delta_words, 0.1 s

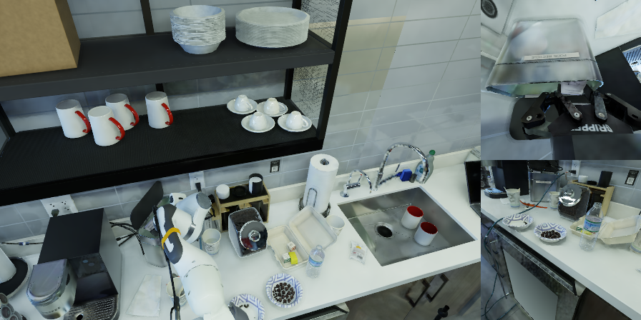R -358 1073 873, -67 71 23, -38 -5 -92, 59. Camera 1287, 0 63 78, 100 0 0

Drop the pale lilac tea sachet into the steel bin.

R right 7 down 1 away 18 tipaway 2 cw 2 tipright 2 close 41
